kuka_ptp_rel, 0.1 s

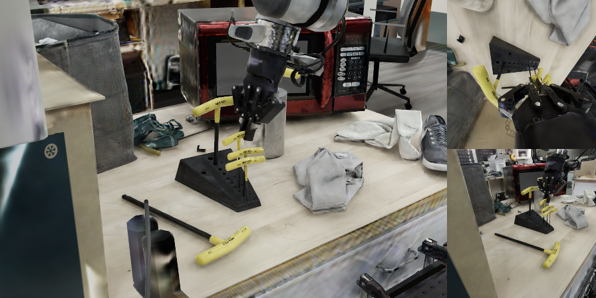R joints 16 -5 -5 -136 25 131 -100, 479 152 143, 0 33 -94, -100 -4 -2, 12. Camera -276 772 533, 74 -55 -40, -60 -80 0

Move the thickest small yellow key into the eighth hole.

GRIP(0.0)
